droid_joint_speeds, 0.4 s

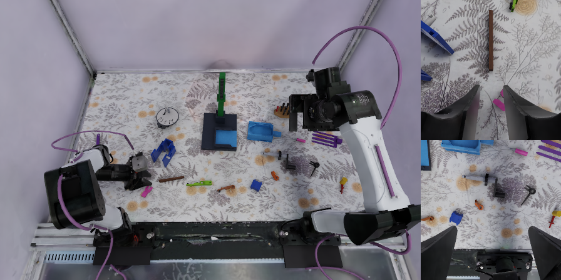R joints 11 73 90 -75 6 9, 258 -268 280, 54 0 -84, 0 -100 0, 87. L joints 18 82 33 -52 59 103, 190 240 49, 17 -84 -52, -98 -20 0, 28. Camera -192 20 958, 51 0 -86, -1 -100 0

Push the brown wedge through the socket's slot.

[0.00, 0.00, 0.00, 0.00, 0.00, 0.00, 0.00, 0.00, 0.00, -0.01, 0.01, 0.01, 0.00, 0.68]
